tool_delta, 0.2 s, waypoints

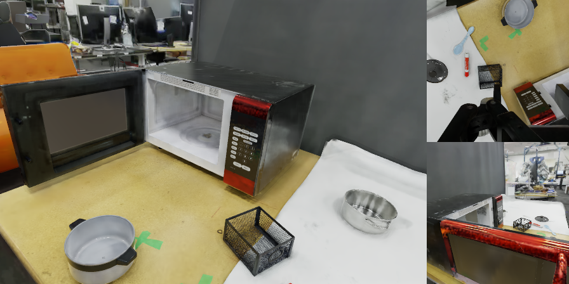R -70 -73 273, 0 97 23, -52 -19 83, 65. Camera 458, 4 43 90, 100 -8 0

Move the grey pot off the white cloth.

R508505559521489506488
